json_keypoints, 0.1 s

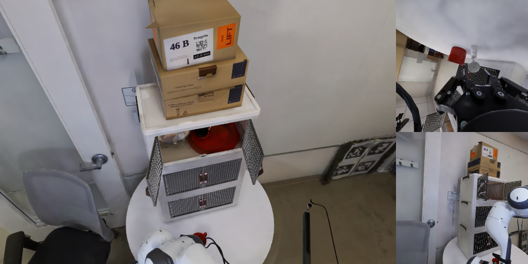R 511 69 86, 33 -90 -30, 87 41 -27, 53. Camera 29 126 1492, 63 -26 -73, -39 -92 0
{"arm": {"points": [470.8, 176.0, 121.8, 479.1, 53.6, 96.1, 542.3, 83.5, 76.5]}}

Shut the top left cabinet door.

{"arm": {"points": [452.7, 201.5, 182.0, 469.8, 79.6, 158.6, 530.5, 113.1, 139.2]}}
